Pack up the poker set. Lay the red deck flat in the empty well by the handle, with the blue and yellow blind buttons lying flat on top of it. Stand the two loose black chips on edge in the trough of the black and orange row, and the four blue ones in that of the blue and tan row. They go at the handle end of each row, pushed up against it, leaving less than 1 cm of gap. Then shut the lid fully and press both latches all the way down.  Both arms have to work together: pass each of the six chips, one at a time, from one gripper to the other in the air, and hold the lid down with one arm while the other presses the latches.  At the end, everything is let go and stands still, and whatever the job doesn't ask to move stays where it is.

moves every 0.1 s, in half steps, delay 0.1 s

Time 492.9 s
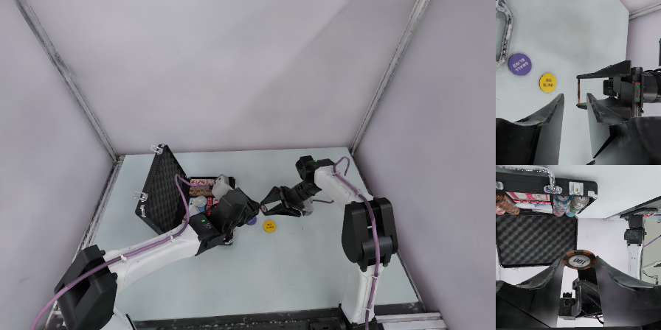C549 R516684354431571487519501402039 L507675354534550580570430514027

L500496500
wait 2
L506502502
L510506502
L520516505
L530522507
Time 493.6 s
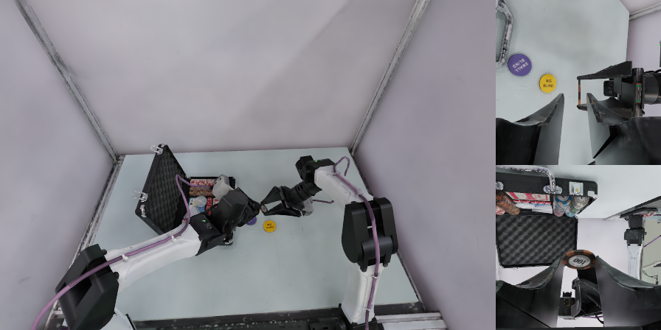C549 R516684354431571487519501402039 L507676354534550580570430514027

L532518507
L530508509
L522490509504500494500
L514484509504498496500
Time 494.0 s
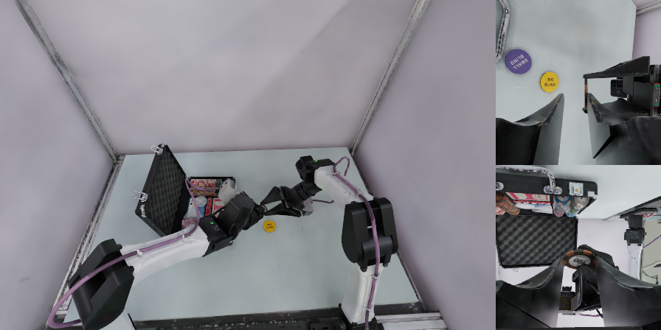C549 R516684354431571487519501402039 L511682354534551579571431514027

L510480508504498496500
L508478506
L510480506
L510480506
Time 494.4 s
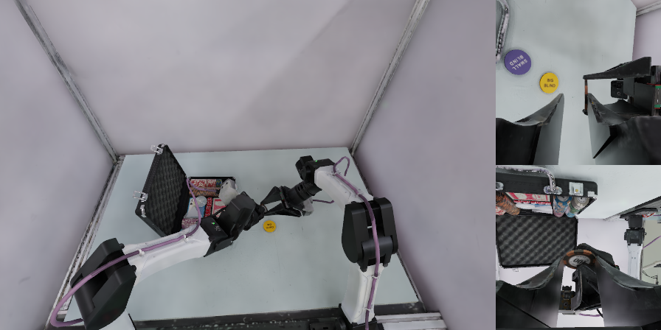C549 R516684354431571487519501402039 L511682355533551579571431515027

L508482506
L504490502
hold
hold
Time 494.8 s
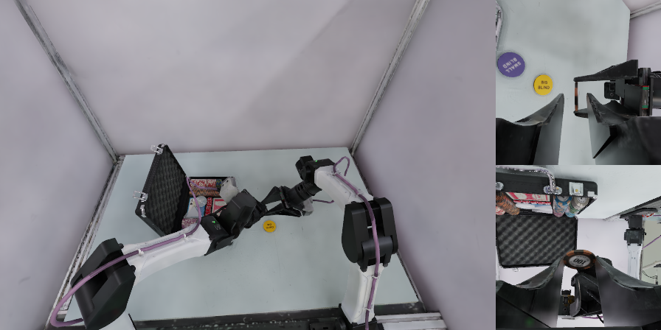C549 R516684354431571487519501402039 L512680355534549580570430514027

hold
L500502500500502500473
L500500500500502500473
L500500500500502500482
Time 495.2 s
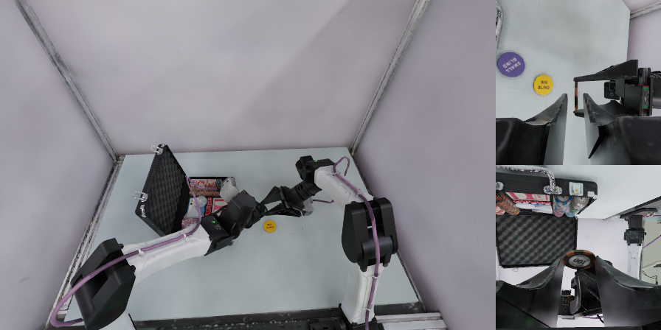C549 R516684354431571487519501402039 L512680355534549580570430514002

hold
hold
hold
R500500500500500500524
R500500500500500500524
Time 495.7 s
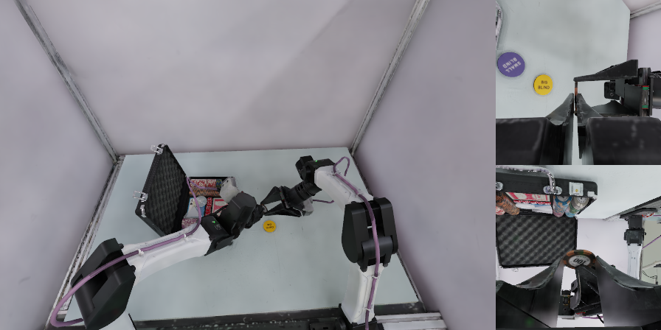C549 R516684354431571487519501402040 L512680355534549580570430514002

R504498500500500500520 L496498500
R510496502 L494496498
R516494505504498498500 L486494501500502504498
R522494505506496496500 L480490505500502506498
